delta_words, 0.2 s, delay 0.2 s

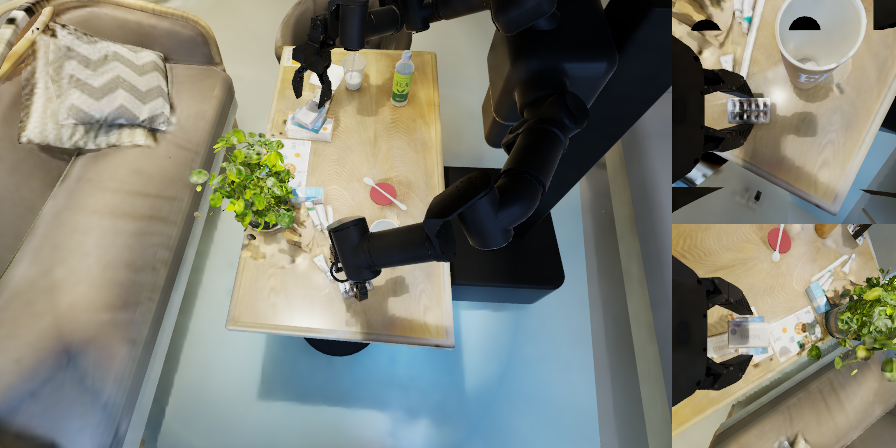R -94 973 959, -18 94 -27, -85 -1 53, 80. L 48 1072 362, 0 100 0, 34 0 -94, 53. Camera 1114, -1 89 46, 100 1 0

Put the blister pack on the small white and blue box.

R up 16 near 1 tipaway 0 open 1 L right 1 up 2 away 1 tipaway 0 close 6
